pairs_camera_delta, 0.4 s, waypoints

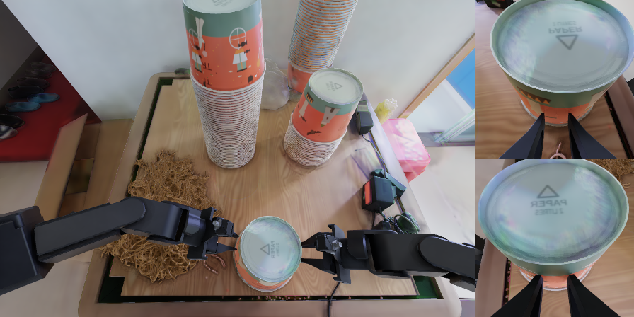R 141 213 477, -77 25 58, 12 -85 52, 25. L -12 194 490, 77 42 48, -14 85 -52, 25. Base. Camera 609, 0 -52 -85

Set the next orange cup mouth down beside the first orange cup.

R: position x=+15 y=-49 z=-83 rotation rx=-0.9 ry=+0.9 rz=-0.4 | L: position x=-15 y=-50 z=-83 rotation rx=-1.2 ry=+0.2 rz=+0.4 grip=-1 | base forward=+0 left=+0 turn_left=+0.0
